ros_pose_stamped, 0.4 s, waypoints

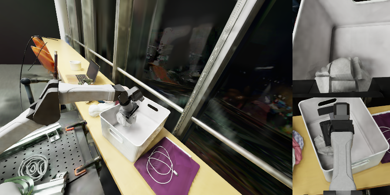R 570 45 103, 49 37 -79, 40 -90 -18, 28. Camera 300 -398 566, 59 65 -49, 80 -56 21
pose: {position: {x: 0.5704, y: 0.0452, z: 0.1029}, orientation: {x: -0.931, y: -0.168, z: -0.291, w: 0.147}}
gripper: {position: 0.0279}

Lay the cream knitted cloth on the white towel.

pose: {position: {x: 0.5450, y: 0.0563, z: 0.2280}, orientation: {x: -0.891, y: -0.205, z: -0.371, w: 0.159}}
gripper: {position: 0.0000}
